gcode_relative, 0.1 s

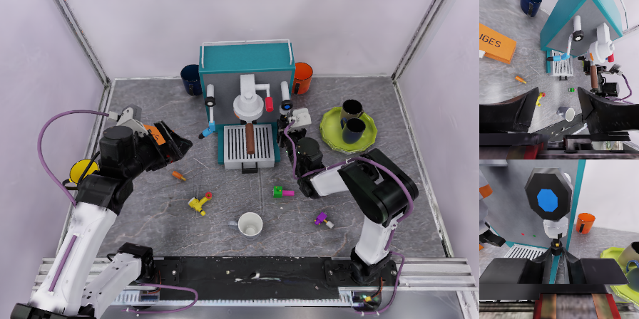R 429 -99 144, 97 23 3, 23 -97 0, 20. L 266 200 254, 81 -34 -47, -1 -82 58, 84. Camera -162 11 952, 49 3 -87, 1 -100 -2

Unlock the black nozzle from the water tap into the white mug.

T1 G91 G1 X-4.6 Y2.1 Z-4.5 A-0.9 B1.5 C0.9 S0.0
